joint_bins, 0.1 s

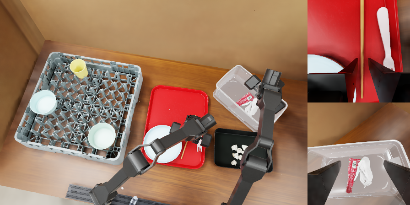R joints -9 136 128 -48 14 28, 579 -381 157, 49 -33 -80, -64 -77 -8, 86. L joints -46 132 104 -53 -6 -35, 347 -79 38, 18 -3 -98, -17 -99 0, 20. Camera 22 31 1158, 38 7 -92, 19 -98 0

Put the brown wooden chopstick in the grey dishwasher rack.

128 128 128 128 128 128 254 128 130 128 129 128 127 43
